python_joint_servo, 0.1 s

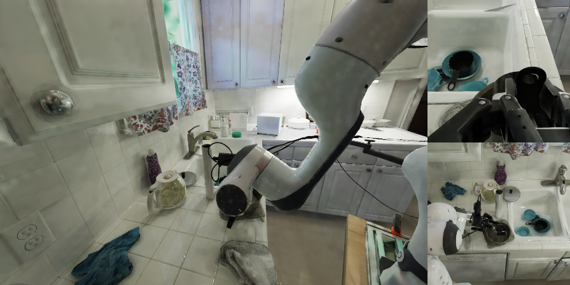R joints 37 12 -14 -138 -77 116 -33, 515 -7 147, 40 -81 -44, -90 -44 0, 30. Camera 233 477 530, 62 -69 -36, -76 -65 -6
arm.servo_j([0.640, 0.203, -0.247, -2.406, -1.342, 2.024, -0.583])
arm.gripper.move(0.030)

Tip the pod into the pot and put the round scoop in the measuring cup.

arm.servo_j([0.704, 0.316, -0.222, -2.366, -1.352, 1.843, -0.472])
arm.gripper.move(0.000)
